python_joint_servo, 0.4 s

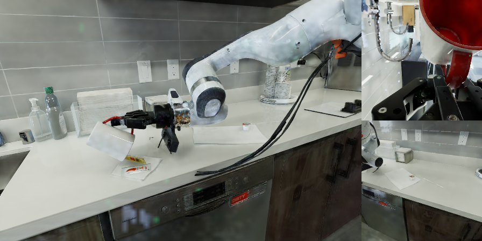R joints -41 58 65 -111 74 139 -146, 609 371 149, 15 99 1, -99 15 1, 12. Camera 42 398 314, 88 -36 -31, -40 -92 -5
arm.servo_j([-0.715, 1.010, 1.135, -1.936, 1.284, 2.425, -2.554])
arm.gripper.move(0.012)

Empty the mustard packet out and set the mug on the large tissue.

arm.servo_j([-0.428, 0.722, 1.051, -1.837, 1.110, 2.659, -2.088])
arm.gripper.move(0.000)
